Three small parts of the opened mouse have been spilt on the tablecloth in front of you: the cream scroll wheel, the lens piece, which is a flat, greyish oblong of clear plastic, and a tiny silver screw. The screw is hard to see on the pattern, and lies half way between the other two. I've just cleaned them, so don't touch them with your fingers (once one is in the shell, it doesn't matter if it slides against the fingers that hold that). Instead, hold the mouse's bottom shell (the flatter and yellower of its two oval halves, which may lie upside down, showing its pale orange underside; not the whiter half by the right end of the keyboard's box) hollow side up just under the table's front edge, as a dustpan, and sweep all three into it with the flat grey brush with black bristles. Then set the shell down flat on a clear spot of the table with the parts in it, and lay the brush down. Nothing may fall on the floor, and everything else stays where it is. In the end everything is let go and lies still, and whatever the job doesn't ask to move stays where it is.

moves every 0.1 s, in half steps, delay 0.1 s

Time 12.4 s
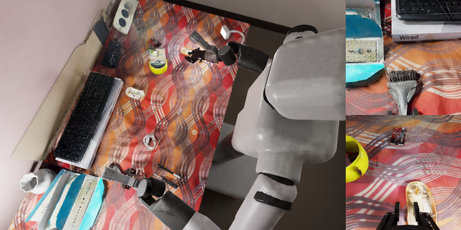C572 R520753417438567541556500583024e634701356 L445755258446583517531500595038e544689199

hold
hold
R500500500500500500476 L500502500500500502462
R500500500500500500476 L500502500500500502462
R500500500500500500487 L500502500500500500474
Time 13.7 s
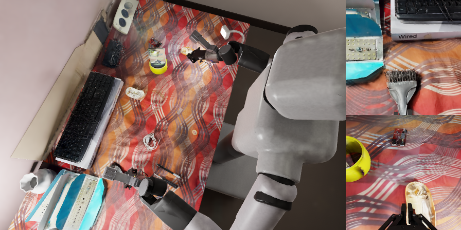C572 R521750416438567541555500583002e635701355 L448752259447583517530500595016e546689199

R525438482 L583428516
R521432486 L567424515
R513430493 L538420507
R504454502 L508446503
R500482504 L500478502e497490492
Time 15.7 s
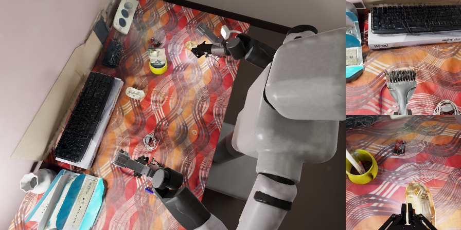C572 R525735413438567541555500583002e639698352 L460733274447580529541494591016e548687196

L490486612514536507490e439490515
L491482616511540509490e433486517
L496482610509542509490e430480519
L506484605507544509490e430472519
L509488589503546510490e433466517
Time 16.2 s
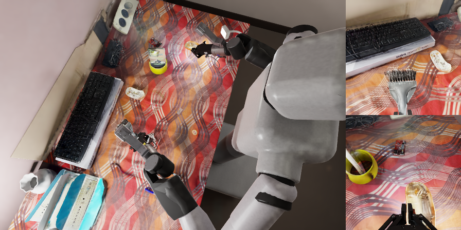C572 R525735413438567541555500583002e639698352 L460729303457572555570488571016e533683199

L513496573497546510490e435460515
L514502553493544508490e439456513
L513506535491542507490e445452512
L511512517489540507490e453452509
L508516501488536505490e459452507
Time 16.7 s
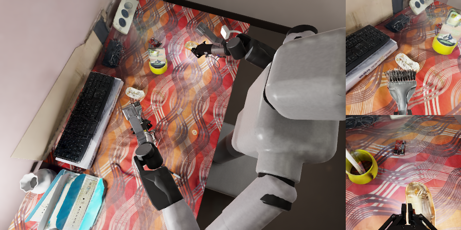C572 R525735413438567541555500583002e639698352 L465729318477571567593495537016e518673203

L505516486486530503490e465456505
L500516478486524503490e474460504
L498512478488520503490e480468502
L496510480490514503490e486476503
L495506486494508502490e492484501
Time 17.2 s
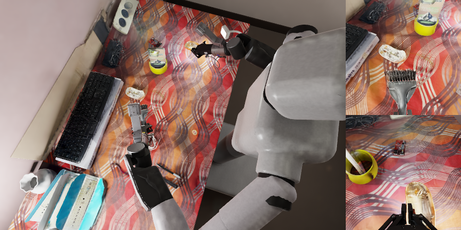C572 R525735413438567541555500583002e639698352 L467733315492578563599499514016e511664204

L496504494e496494502
L496502498
hold
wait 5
Re504498500
R500500498504494502498e514490505
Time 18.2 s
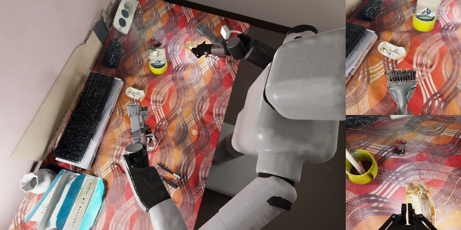C572 R525735413438567541556500583002e640698353 L467733314493579561599500512016e510662204

R502498496510488503498e527480510
R507504490516480501498e541468517
R506506478518472503498e551456522
R509512459520462501498e556446526
R515518437520452500498e558436530
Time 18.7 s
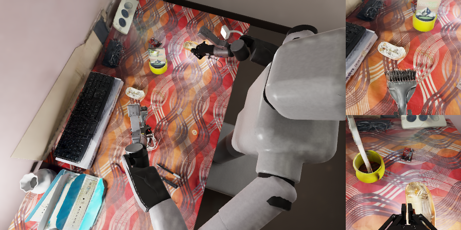C572 R524733410428559538541492591002e647691356 L467733314493579561599500512016e510662204

R523526409518442497498e558428534
R535534386517434493498e553422538
R554542362513426491498e547416542
R578546341509420489498e541414543
R605552331503416486498e533414545
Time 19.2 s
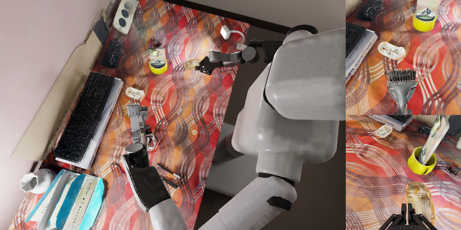C572 R531737383417555501485476596002e659674365 L467733314493579561599500512016e510662204

R629550331499416484498e523418544
R650542343495418482498e515422541
R661532358493424481498e509430539
R657520383491434483498e503440534
R641510408491446485498e500450528
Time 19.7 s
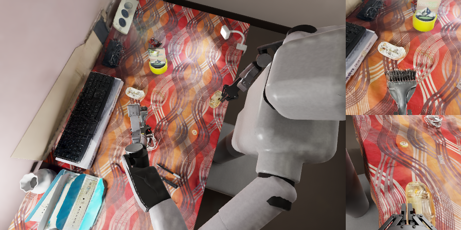C572 R563746343443563447423483562002e664656374 L467733314493579561599500512016e510662204

R611506438493460487498e498464522
R571502463495476492498e499480514
R531502486498490496498e500492506
R510502495
R506502498
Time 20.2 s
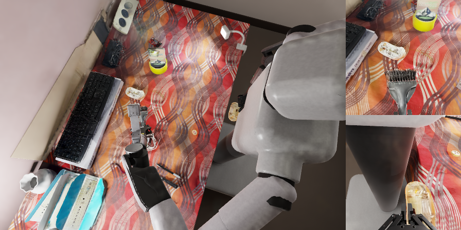C572 R582747332462564433410491542002e664650378 L467733314493579561599500512016e510662204

R504500498
R504500498
R504500498
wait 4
R498520500e494518506
R494564502e483554515
R492600503e470580522
R490588503e470570520
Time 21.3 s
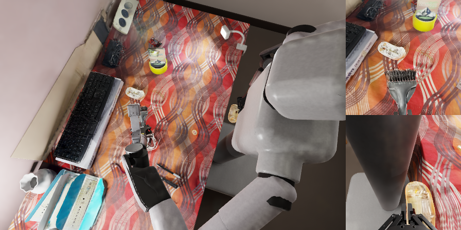C572 R583755332464564432409492541002e663654379 L467733314493579561599500512016e510662204

R492542501e483536511
R494510502
hold
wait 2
R496500502
R494500502
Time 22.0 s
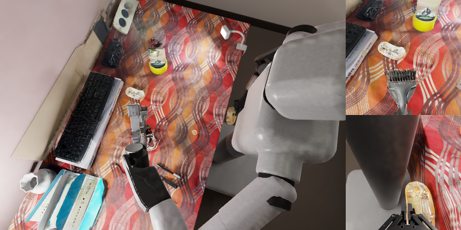C572 R582763332463564432409491541002e659661382 L467733314493579561599500512016e510662204

R492500501
R494500502
R494500502
R494500502
R494500502
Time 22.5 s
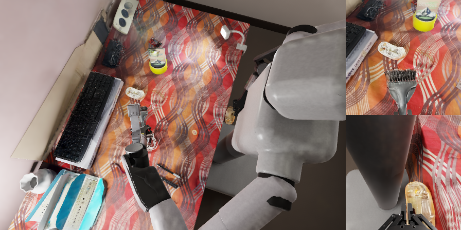C572 R580763333463564432409491541002e659662382 L467733314493579561599500512016e510662204

R494500502
R494500502
R492498503
R500500500
hold
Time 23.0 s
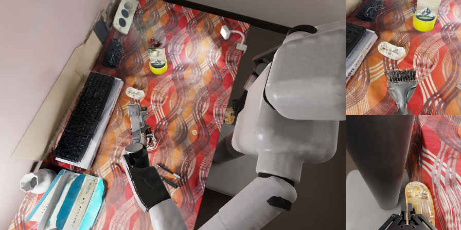C572 R580763333464564432409492540002e658663382 L467733314493579561599500512016e510662204

hold
hold
hold
L503498512502504502490e496502506
L511492547506518506490e482504525
L527488590511540511490e466508554
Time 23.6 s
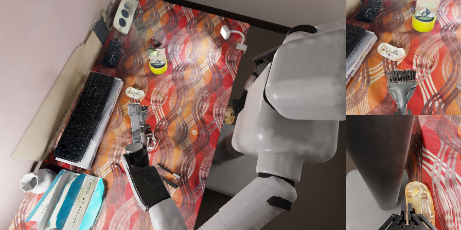C572 R580763333463564432409491541002e658663382 L467733316494578562600501509016e509663207

L549488622511562517490e452506581
L573494628506580523490e446500604
L590506615498594530490e445490622
L592524583487604535490e452478633
L575538542473608540490e462466638
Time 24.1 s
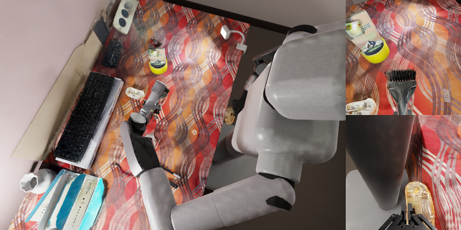C572 R580763333463564432409491541002e659663382 L484733342522577560581520445016e498662229

L540544503461602545490e474458634
L498536478456592547490e487454623
L466520467457576545490e496456604
L452506468463556539490e502464578
L463496481476532526490e504476548
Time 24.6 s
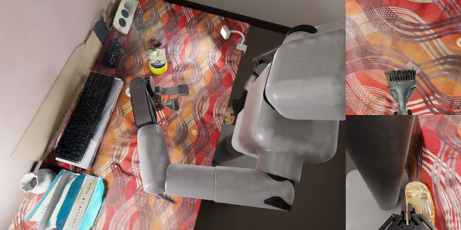C572 R580763333463564432409491541002e659663382 L487741340517598508506507400016e493654257

L484498493491512509490e503490518
L494500498
hold
hold
hold
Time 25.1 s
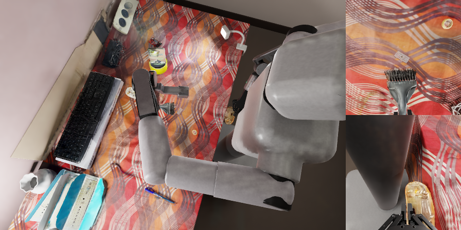C572 R580763333463564432409491541002e659663382 L484741338510600500496500400016e494651263

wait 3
L504512502
L508522505498502502490
L512530505e504490520
L510522505e502482520
L502512496
L506510496
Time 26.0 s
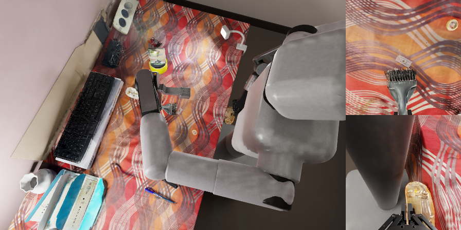C572 R580763333463564432409491541002e659663382 L486745339510600499495500400016e494650266

L522508498
L532506496e498480502
L534504497e498474504
L527500494
L530500496
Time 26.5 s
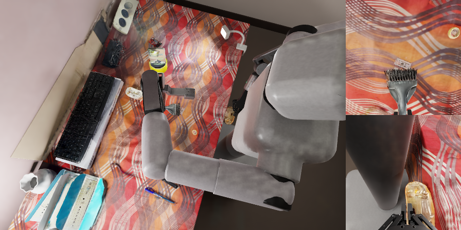C572 R580763333463564432409491541002e659663382 L491746339509600499496500400016e494647266

L532500498
L530500498
L530500498e500482504
L532500496e500478506
L528500496
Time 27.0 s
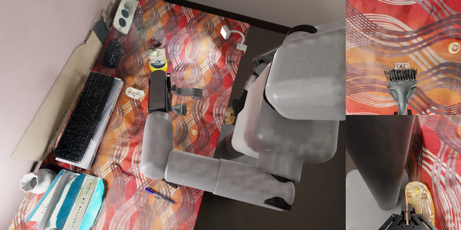C572 R580763333463564432409491541002e659663382 L499746339510600499496500400016e494645266

L532500498
L532500498
L532500498
L532500498
L534500499
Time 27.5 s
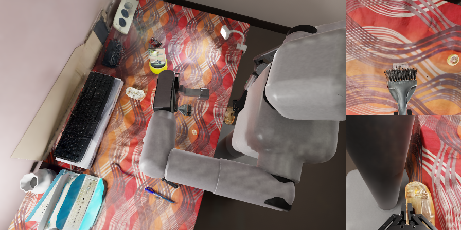C572 R580763333463564432409491541002e659663382 L506746338509600499496499400016e494643267

L534500499
L534500499
L534500499e501490508
L534500501e501492508
L532500498
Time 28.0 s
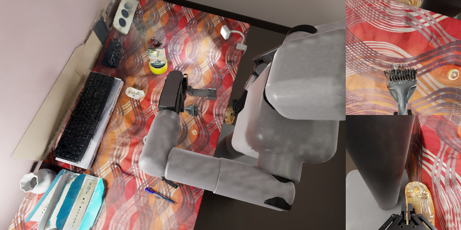C572 R580763333463564432409491541002e659663382 L513746338509600499496500400016e494643267

L532500498500502498490
L534500499
L534502499
L536500501
L536500501500500496490
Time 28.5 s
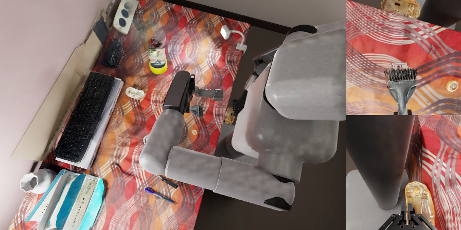C572 R580763333463564432409491541002e659663382 L520747337510600499495499400016e494643268

L536500501
L532502500500500496490
L532502500
L528502500500500496490
L526500500
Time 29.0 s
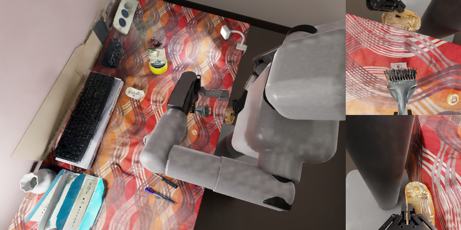C572 R580763333463564432409491541002e659663382 L527747337512599499496499400016e494644269

L522500502
L522500502500502498490
L514492501
L504486502
L488472503
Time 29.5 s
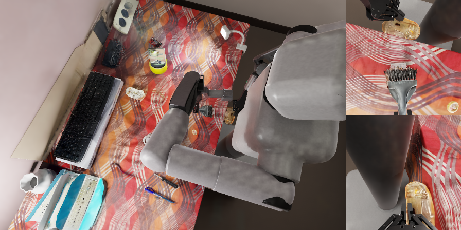C572 R580763333463564432409491541002e659663382 L531747337513599499495499400016e495644270

L476464502502500502490
L480474502
L494488502
L502498498
L502498500
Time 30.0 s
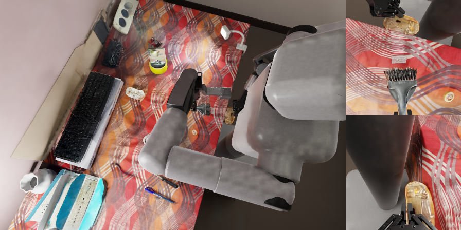C572 R580763333463564432409491541002e659663382 L527742337512599499495500400016e494641269

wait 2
L506510502500500504490
L510522503500500506490
L514528503499502508490
L514522499
L516516499500502500490
L522510498
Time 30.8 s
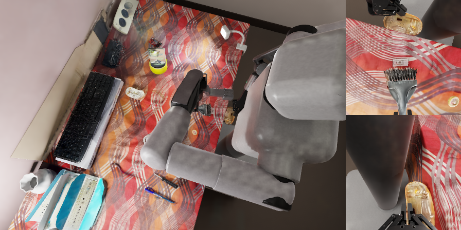C572 R580763333463564432409491541002e659663382 L529746338508600499495500400016e495643271

L530506498498500496490
L534504499
L534504499500500496490
L534504499
L532502500
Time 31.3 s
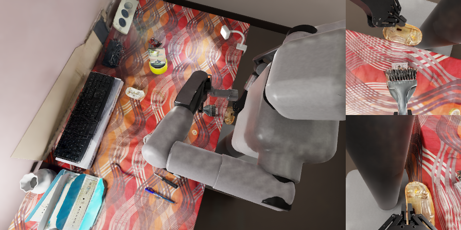C572 R580763333463564432409491541002e659663382 L536747337511599499495500400016e496645273

L534500501e504520504
L536500501e504522504
L538502499
L534502499500502498490
L522500500
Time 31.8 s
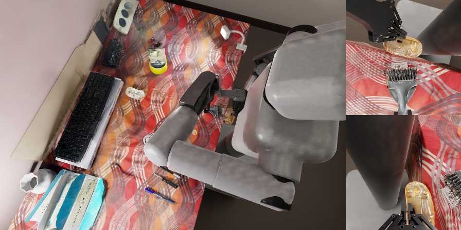C572 R580763333463564432409491541002e659663382 L543747337511599499495499400016e497648274

L522500502
L526500502
L534500501
L534500501
L536500499e507520509
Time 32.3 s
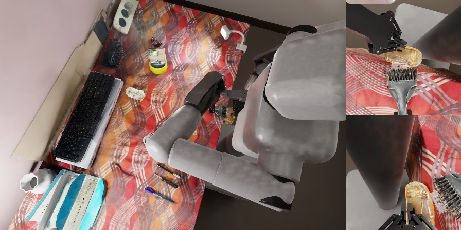C572 R580763333463564432409491541002e659663382 L549747337511599499495500400016e498650276

L524500500e506520502
L512490501
L500478502
L470454504
L442438504
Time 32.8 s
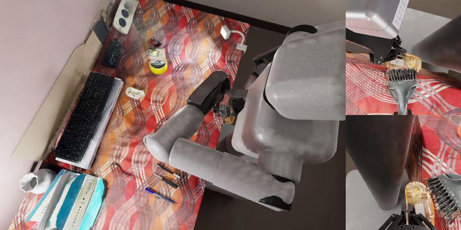C572 R580763333463564432409491541002e659663382 L552744337512599498494499400016e498651276

L451456506
L482484505
hold
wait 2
L470506494498496502490e495496486
L394518474498484506490e482480450
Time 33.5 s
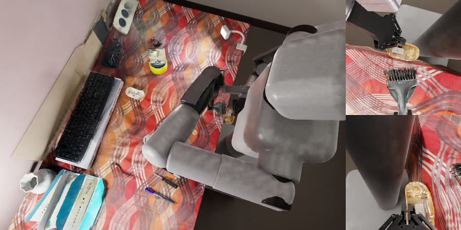C572 R580763333463564432409491541002e659663382 L545738337512599499494500400016e495645270

L306528445497468514490e471462406
L260524416499460518490e473454380
L281514403499462514490e485456385
L351504423499472510490e494470419
L435500463500486506490e499486464
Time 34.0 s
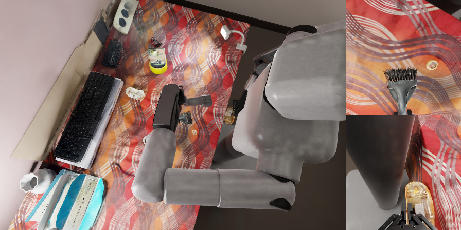C572 R580763333463564432409491541002e659663382 L501742321503600500519499402016e491638251

L484500493
hold
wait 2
L502512500
L506524502500502500490
L506522500
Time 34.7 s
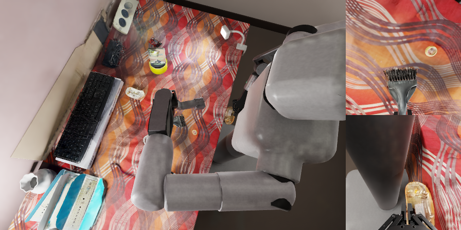C572 R580763333463564432409491541002e659663382 L497743319501600500522500403016e491637248

L510514501
L512510501
L522508504
L530506504
L534504507500502496490
